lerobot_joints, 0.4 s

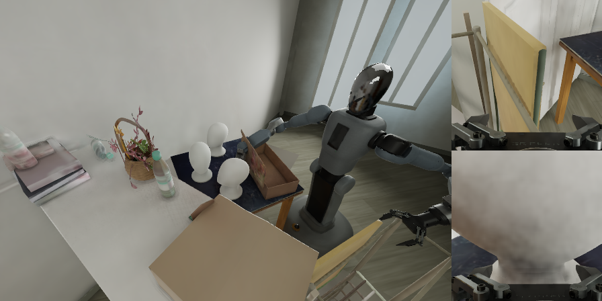R joints -27 42 -12 67 41 -7 -37, 649 -252 60, 62 62 -48, 71 -71 0, 102. L joints 130 -52 -111 -123 -53 35 51, 300 446 292, 77 -32 -56, -38 -93 0, 103. Camera 1068 534 1010, -34 -73 -59, -91 42 0
{"right_j1.pos": -26.8, "right_j2.pos": 41.6, "right_j3.pos": -11.7, "right_j4.pos": 67.1, "right_j5.pos": 41.2, "right_j6.pos": -7.4, "right_j7.pos": -37.1, "right_grip.pos": 99, "left_j1.pos": 129.5, "left_j2.pos": -52.0, "left_j3.pos": -111.3, "left_j4.pos": -123.0, "left_j5.pos": -52.9, "left_j6.pos": 35.3, "left_j7.pos": 51.5, "left_grip.pos": 100}

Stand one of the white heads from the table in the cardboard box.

{"right_j1.pos": -33.0, "right_j2.pos": 32.8, "right_j3.pos": -7.8, "right_j4.pos": 75.0, "right_j5.pos": 46.4, "right_j6.pos": -10.8, "right_j7.pos": -32.8, "right_grip.pos": 100, "left_j1.pos": 129.5, "left_j2.pos": -52.0, "left_j3.pos": -111.3, "left_j4.pos": -123.0, "left_j5.pos": -52.9, "left_j6.pos": 35.3, "left_j7.pos": 51.5, "left_grip.pos": 100}
